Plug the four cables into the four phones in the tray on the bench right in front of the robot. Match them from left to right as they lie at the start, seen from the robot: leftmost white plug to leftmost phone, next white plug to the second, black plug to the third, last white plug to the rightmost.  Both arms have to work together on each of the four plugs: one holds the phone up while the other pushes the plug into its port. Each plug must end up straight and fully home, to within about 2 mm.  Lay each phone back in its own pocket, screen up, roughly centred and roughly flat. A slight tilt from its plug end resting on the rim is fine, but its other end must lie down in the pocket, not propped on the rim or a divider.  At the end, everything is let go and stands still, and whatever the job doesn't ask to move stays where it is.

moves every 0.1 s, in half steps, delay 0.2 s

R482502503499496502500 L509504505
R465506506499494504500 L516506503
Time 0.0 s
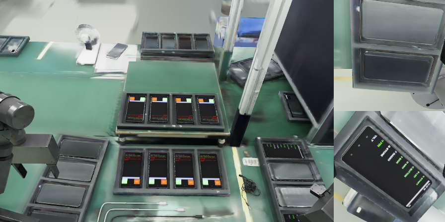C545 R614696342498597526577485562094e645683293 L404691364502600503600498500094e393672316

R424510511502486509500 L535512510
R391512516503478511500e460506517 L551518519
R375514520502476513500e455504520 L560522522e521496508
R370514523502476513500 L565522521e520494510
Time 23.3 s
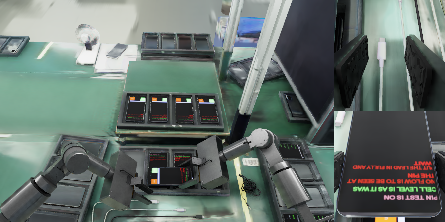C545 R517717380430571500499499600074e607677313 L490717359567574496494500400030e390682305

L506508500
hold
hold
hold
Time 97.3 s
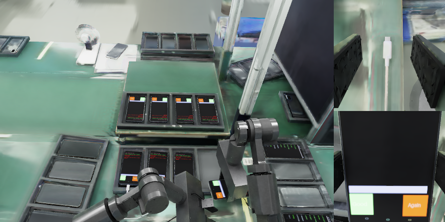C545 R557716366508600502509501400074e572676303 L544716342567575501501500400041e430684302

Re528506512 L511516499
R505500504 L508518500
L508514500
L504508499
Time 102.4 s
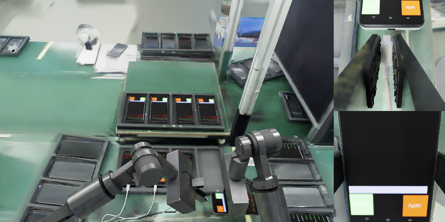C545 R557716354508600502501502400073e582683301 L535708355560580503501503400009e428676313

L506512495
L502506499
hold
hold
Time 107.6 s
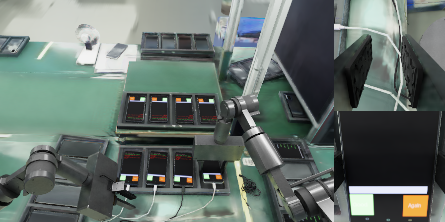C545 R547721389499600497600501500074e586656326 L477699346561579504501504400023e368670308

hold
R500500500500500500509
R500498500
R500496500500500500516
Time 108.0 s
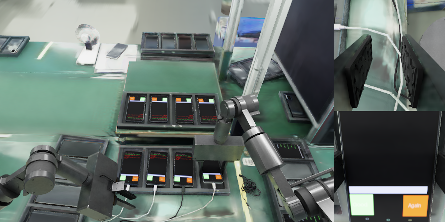C545 R547721389499600497600501500074e586656326 L477699346561579504501504400023e368670308

R500496500500500500516
R505476497500500500505
R512458495
R545452488
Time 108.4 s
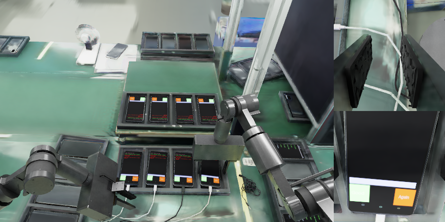C545 R547719389500600497600500501090e587657326 L477699346561579504501504400023e368670308

R577452479e542528491
R591454472e547530489
R589456472
R573464480
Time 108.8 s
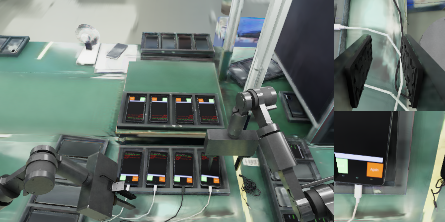C545 R560708385499600497600501501090e594659326 L477699346561579504501504400023e368670308

R554474485
R525488493
R507498498
hold
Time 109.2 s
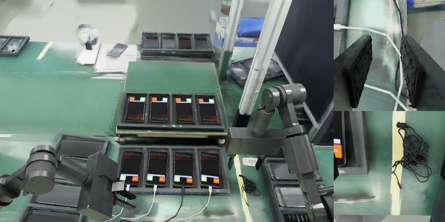C545 R573702382500600497600500500090e602662325 L477699346561579504501504400023e368670308

hold
hold
hold
hold
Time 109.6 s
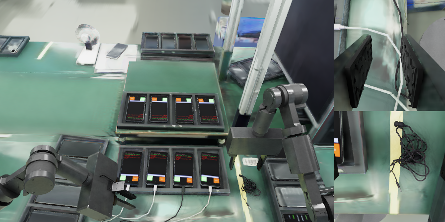C545 R573702382500600497600500500090e603662325 L477699346561579504501504400023e368670308

hold
hold
hold
hold
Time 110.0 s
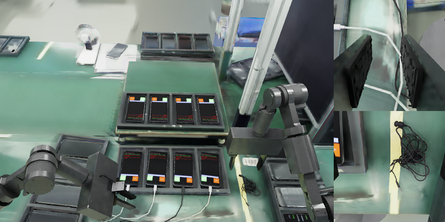C545 R573703382500600497600500500090e603662325 L477699346561579504501504400023e368670308

hold
hold
hold
hold
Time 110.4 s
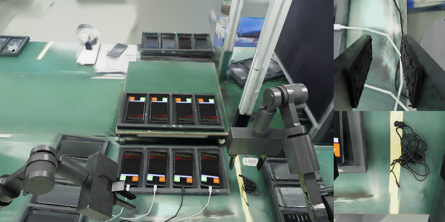C545 R573703382500600497600500500090e603662325 L477699346561579504501504400023e368670308

done
